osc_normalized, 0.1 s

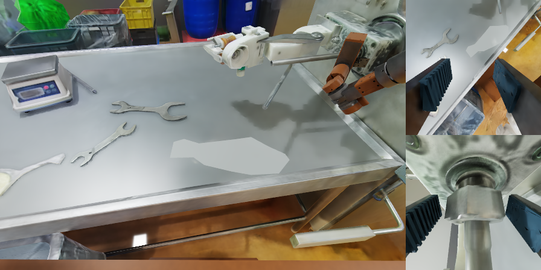R 720 -504 275, 79 -61 -7, -11 -2 -99, 69. L 385 166 562, 32 -28 -90, -65 -76 0, 46. Base. Camera 60 -1 567, 68 0 -73, 0 -100 0

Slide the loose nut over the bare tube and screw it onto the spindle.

[-0.001, 0.003, 0.002, -0.019, 0.105, 0.008, -0.60, 0.000, 0.000, 0.000, 0.000, 0.000, 0.000, -0.06, 0.000, 0.000, 0.000]
